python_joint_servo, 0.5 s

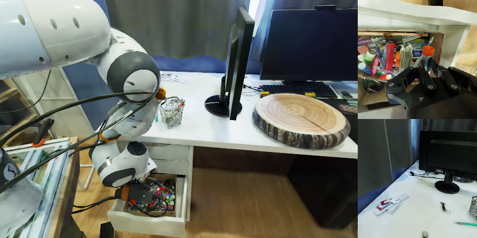R joints 15 86 10 -118 -3 199 -52, 250 210 -280, -15 16 -98, -94 29 19, 25. Camera 311 -322 500, 23 78 -58, 96 -29 0
arm.servo_j([0.268, 1.509, 0.175, -2.052, -0.059, 3.471, -0.905])
arm.gripper.move(0.025)

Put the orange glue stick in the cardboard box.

arm.servo_j([0.295, 1.529, 0.155, -2.032, -0.043, 3.473, -0.906])
arm.gripper.move(0.038)
